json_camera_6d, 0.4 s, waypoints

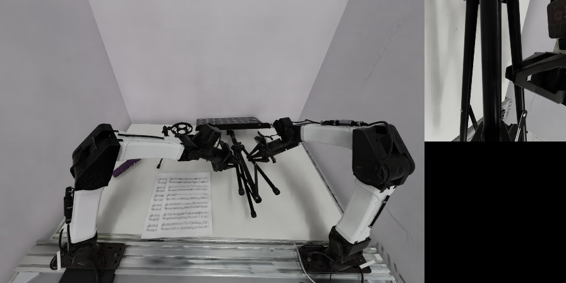R 164 70 725, -85 42 33, -53 -69 -49, 13. L 99 88 684, 80 34 49, 55 -73 -40, 13. Camera 676, 2 -75 -66
{"right": {"position": [0.164, 0.070, 0.725], "rotation": [-0.023, 0.588, -0.808, -0.530, -0.693, -0.489], "gripper": 0.013}, "left": {"position": [0.099, 0.088, 0.684], "rotation": [-0.224, -0.596, 0.771, 0.553, -0.729, -0.403], "gripper": 0.013}}

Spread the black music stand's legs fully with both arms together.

{"right": {"position": [0.172, 0.018, 0.702], "rotation": [-0.011, 0.675, -0.738, -0.512, -0.638, -0.576], "gripper": 0.000}, "left": {"position": [0.095, 0.034, 0.661], "rotation": [-0.127, -0.723, 0.678, 0.572, -0.612, -0.546], "gripper": 0.000}}
